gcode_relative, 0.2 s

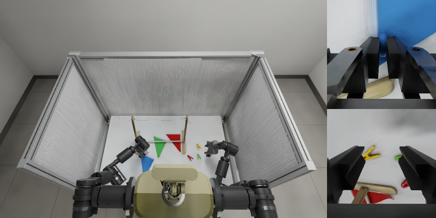R 437 -301 107, 28 12 -95, -96 13 -26, 44. L 419 228 16, 1 0 -100, -90 43 -1, 8. Camera -124 26 1543, 56 2 -83, 1 -100 -1

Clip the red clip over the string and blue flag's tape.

T1 G91 G1 X-9.9 Y27.9 Z-17.5 A6.0 B0.5 C-8.5 S45.7
T2 G91 G1 X0.0 Y0.0 Z0.0 A0.0 B0.0 C0.0 S0.0
